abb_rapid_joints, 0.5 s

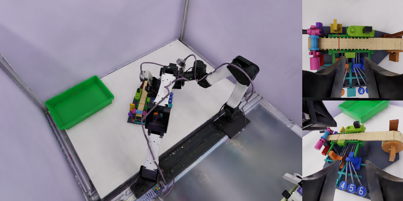R joints 10 93 32 57 -50 16, 349 -100 159, 49 87 -4, 82 -47 -34, 51. L joints -52 122 119 -83 -51 -96, 355 42 188, 63 46 -63, 67 -73 14, 38. Camera -167 411 1055, 45 -33 -83, -60 -80 0
T_ROB_R: MoveAbsJ [10.2,92.6,32.4,57.0,-50.3,15.8], vmax, fine, tool0;
T_ROB_R: g_MoveTo 51.4;
T_ROB_L: MoveAbsJ [-51.5,122.1,119.2,-83.5,-51.4,-96.2], vmax, fine, tool0;
T_ROB_L: g_MoveTo 38.0;

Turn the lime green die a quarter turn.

T_ROB_R: g_MoveTo 51.7;
T_ROB_L: MoveAbsJ [-48.8,140.2,142.0,-90.9,-59.6,-92.1], vmax, fine, tool0;
T_ROB_L: g_MoveTo 39.0;
